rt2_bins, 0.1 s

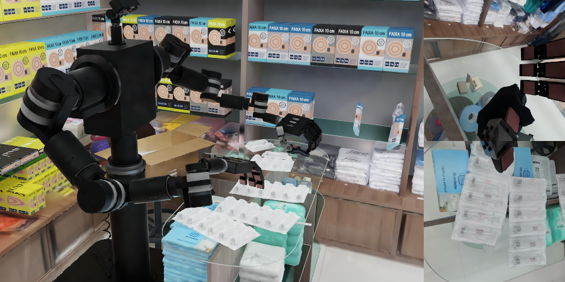R 508 -174 121, -64 55 -53, 76 40 -51, 117, tips -37 84 168, 68 208 225, 68 236 200, 64 257 170. L 663 617 25, 23 -72 -66, -94 -34 4, 58, tips -21 -99 156, -21 -151 164, -29 -179 145, -29 -196 117. Camera 995 -1610 873, -32 88 -34, 94 35 0

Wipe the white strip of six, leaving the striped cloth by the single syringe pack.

0 128 128 128 128 128 128 0 128 128 128 128 128 128 128 128 128 128 128 128 128 128 128 128 128 128 119 128 128 128 128 128 128 128 128 128 128 128 128
